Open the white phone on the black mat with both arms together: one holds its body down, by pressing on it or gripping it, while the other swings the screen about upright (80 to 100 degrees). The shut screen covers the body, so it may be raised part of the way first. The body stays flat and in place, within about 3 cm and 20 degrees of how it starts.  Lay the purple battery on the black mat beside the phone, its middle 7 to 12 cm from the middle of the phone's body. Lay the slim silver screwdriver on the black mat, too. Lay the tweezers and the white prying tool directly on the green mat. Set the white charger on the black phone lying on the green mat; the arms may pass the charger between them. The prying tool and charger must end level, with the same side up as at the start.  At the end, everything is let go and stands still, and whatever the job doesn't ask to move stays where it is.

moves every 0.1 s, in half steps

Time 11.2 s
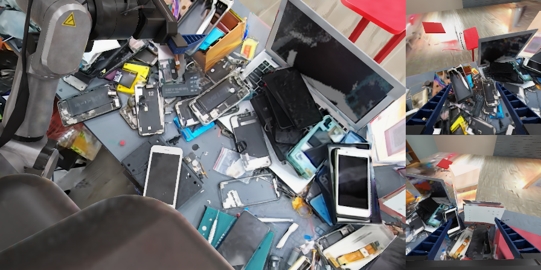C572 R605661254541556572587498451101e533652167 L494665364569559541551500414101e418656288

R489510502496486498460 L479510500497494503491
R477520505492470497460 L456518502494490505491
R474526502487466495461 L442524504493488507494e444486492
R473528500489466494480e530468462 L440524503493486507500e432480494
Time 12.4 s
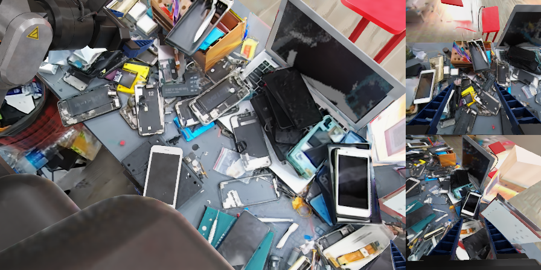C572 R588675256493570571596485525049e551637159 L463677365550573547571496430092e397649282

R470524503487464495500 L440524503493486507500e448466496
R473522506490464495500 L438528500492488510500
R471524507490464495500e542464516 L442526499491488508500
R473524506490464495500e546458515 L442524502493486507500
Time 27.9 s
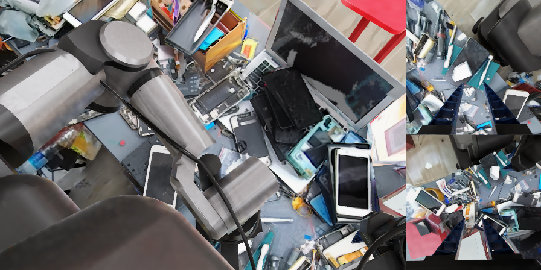C572 R569674251488599494453500588039e578579194 L511710261504599486400503497044e467627316

L486500499510522502500e537460502
L489500502510520502500
L484502501510522502500
L485502498508522500500
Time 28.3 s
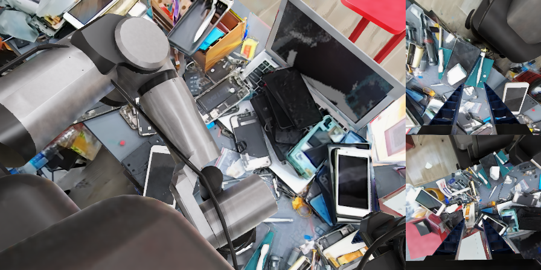C572 R569674251488599494453500588039e578579194 L509710261501600492401502512044e472622315

L492500500506512500500e524468497
L492500500506512500500e530464494
L493500504508518500500
L486502499508520500500
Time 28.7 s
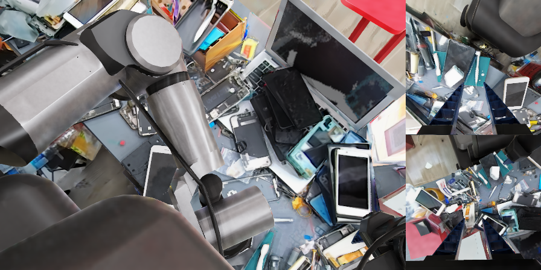C572 R569674251488599494453500588039e578579194 L507711261500600497403501524044e477617314

L489500499508516500500
L493500498504510502500e517480492
Le513482496
hold
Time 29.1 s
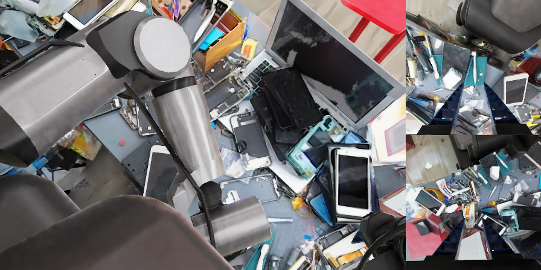C572 R569674251488599494453500588039e578579194 L506711260500600500405500531044e480615312

hold
hold
L497516500500498500477
L494532500500498500477
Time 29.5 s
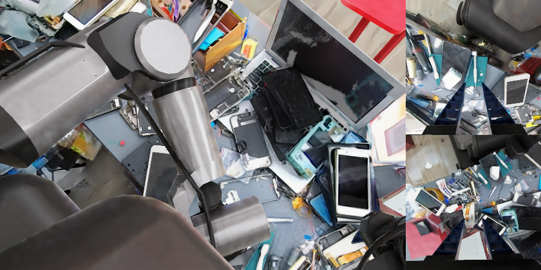C572 R569674251488599494453500588039e578579194 L506713261500600500405500530029e480616312

L492542500500498500487
L493542498
L494540497
L496540498
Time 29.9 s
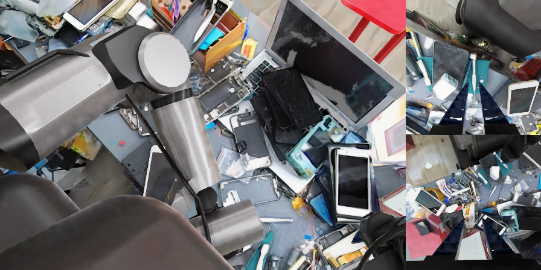C572 R569674251488599494453500588039e578579194 L505721261500600500404500529022e479621310

L497532500
L497524500
L499514499e487522498
L499510499e486520499
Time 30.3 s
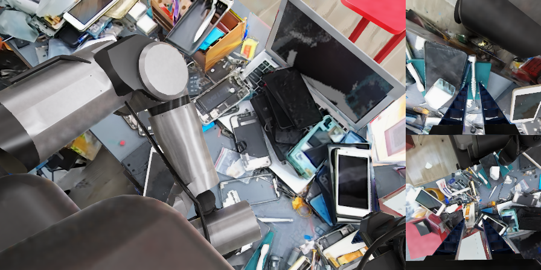C572 R569674251488599494453500588039e578579194 L505725261500600501404500530022e478624309

L499504496497500500478
L500500500500500500478
L500500500500500500490
L501500499500500500490
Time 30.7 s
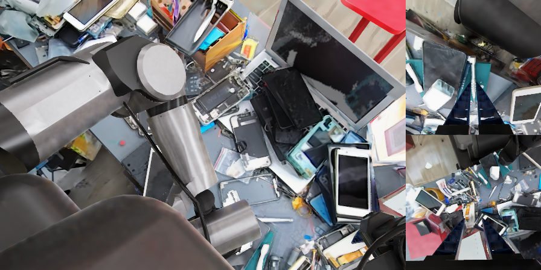C572 R569674251488599494453500588039e578579194 L504725261500600501404500529011e477625309

L501500499499500499490
L501498499
hold
L500484500
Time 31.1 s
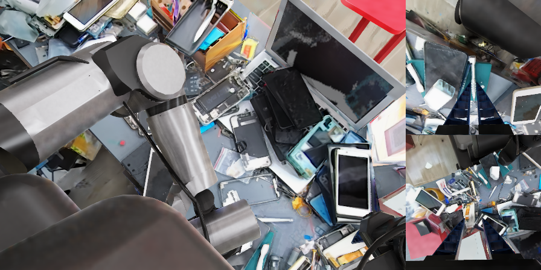C572 R569674251488599494453500588039e578579194 L504725260500600500404500529011e477625309

L500470500
L503462500
L504462502
L501478501
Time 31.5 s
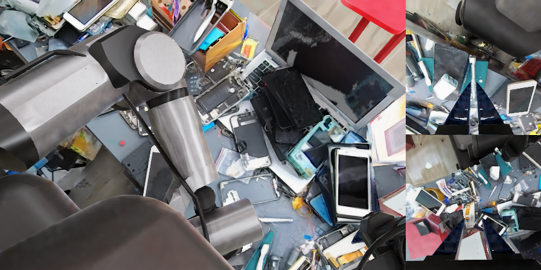C572 R569674251488599494453500588039e578579194 L504718260500600500404500529011e477622311

L501492501
hold
hold
L492500524500496500490
L484500545500492500490
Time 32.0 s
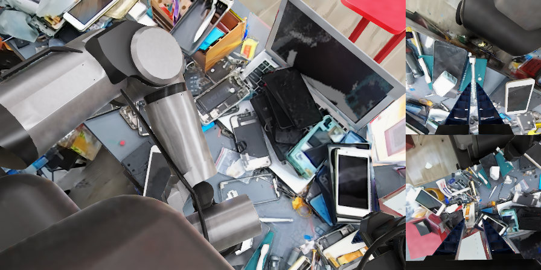C572 R569674251488599494453500588039e578579194 L504718263500600500404500528011e475621313

L479500554501490501490
L475500550501490501490
L475500553500490500490
L475502553500490500490
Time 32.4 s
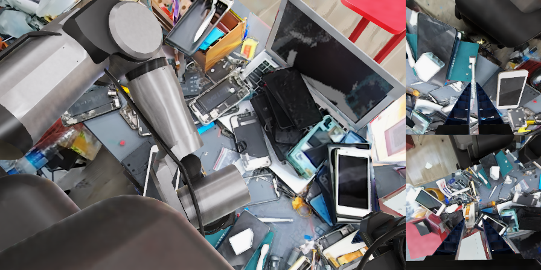C572 R569674251488599494453500588039e578579194 L500717274500600500402500520011e468618320

L473502554500492500490
L474502551500492500490
L475502553500490500490
L476502551500490500490
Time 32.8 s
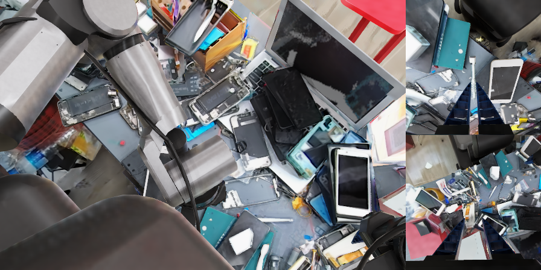C572 R569674251488599494453500588039e578579194 L495717284501600500401501514011e460615326

L483502532
L485510525500496500490e470510509
L486516523499496501490e469514507
L486516526500494503490
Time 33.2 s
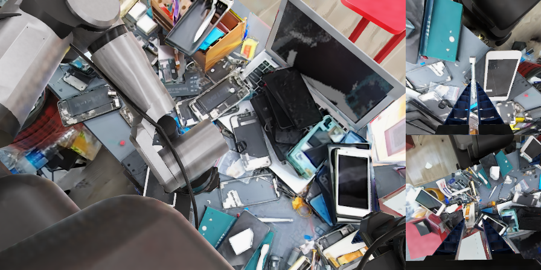C572 R569674251488599494453500588039e578579194 L492719290500600500401500511011e455615328

L494508514
L497512503
L499518501
L497518500
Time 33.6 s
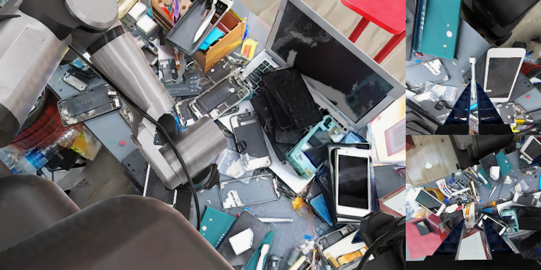C572 R569674251488599494453500588039e578579194 L492722292500600500400500509011e453617328

L496516501
L497514500e489516497
L497514500e489518497
L499514499
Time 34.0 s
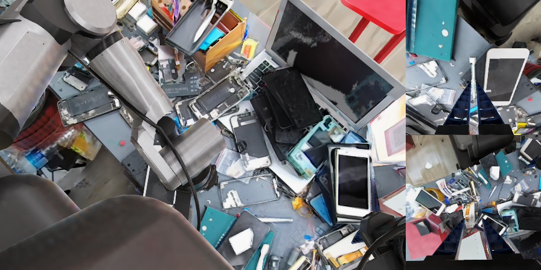C572 R569674251488599494453500588039e578579194 L491724292499600500400499510011e452619327

L500510500
L500506500499500499514
L499502499499500499511
L497502500500500500509
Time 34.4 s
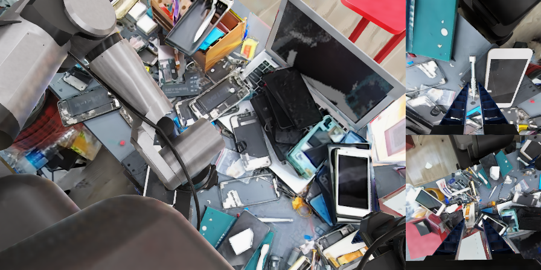C572 R569674251488599494453500588039e578579194 L492725292500600500400500509020e452620327

L500500500
hold
hold
L500472500
L499442501
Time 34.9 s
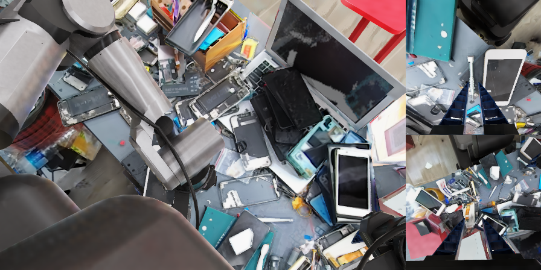C572 R569674251488599494453500588039e578579194 L491722291499600500400499510021e451618328

L493446520500490497540
L484466536500482497540
L472486547500476497538
L471496545500474497519
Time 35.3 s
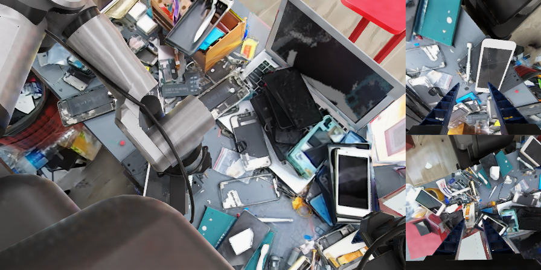C572 R569674251488599494453500588039e578579194 L488716297501600500400501499064e445612332

L468500548500474497507
L471498548499476496500e440490509
L469500550500476497500e440490506
L468500548499474499500
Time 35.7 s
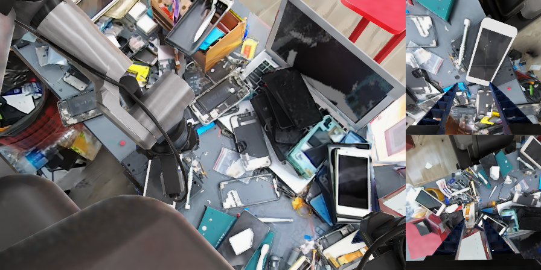C572 R569674251488599494453500588039e578579194 L481716307503600500402503481071e434610334

L469500550497474497500
L469500552500472497500
R488518508500506497500 L468500551500474497500
R475536517502512496500 L469498550500474497500
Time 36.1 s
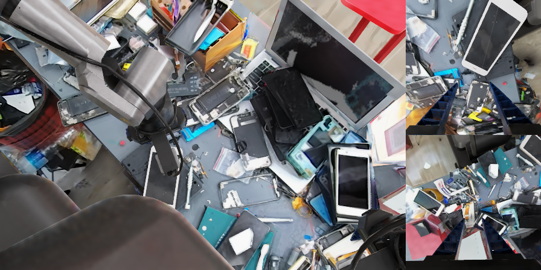C572 R569675252489599494456500590039e578579195 L475716317505600500407505463071e425606334

R464546517500512497500 L466498552500474497500
R465548515500512497500 L469500550499474499500
R464548517500512497500 L468500551499474499500
R464548517500512497500 L471500551500474497500
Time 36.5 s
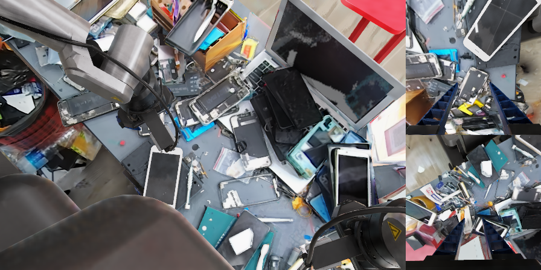C572 R561685257492600497466500594039e577584202 L468716328507600501417506445071e417602333

R464548517500512497500 L466500552500474497500
R464548517500512497500e497544527 L468500551500474497500e468492491
R464548517500514497500e496550525 L466498552500474497500e469494490
R462548518501516499500 L468500548500474497500
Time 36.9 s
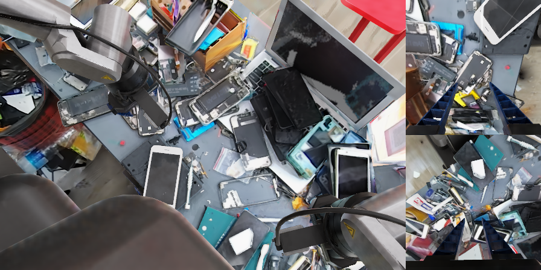C572 R556694260494600498475500597039e577590207 L463716337509600502427508432071e412600332

R465548518500514497500 L468500551500474497500
R468548518500514497500 L469498550500474497500
R468550518500514497500 L468498554500474497500
R471550516500514497500 L469500552500474497500
